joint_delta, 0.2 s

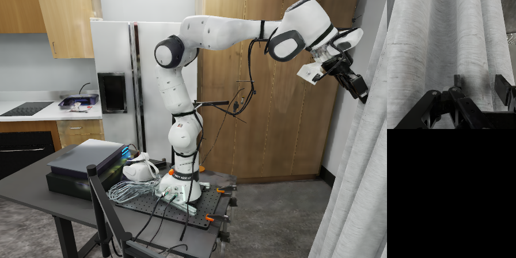R joints 4 -20 -13 -116 15 135 -29, 598 -71 582, 64 14 -75, -21 98 0, 48. Camera 349 -938 769, -30 88 -37, 95 32 0

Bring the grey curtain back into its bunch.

R504521497522503492494490
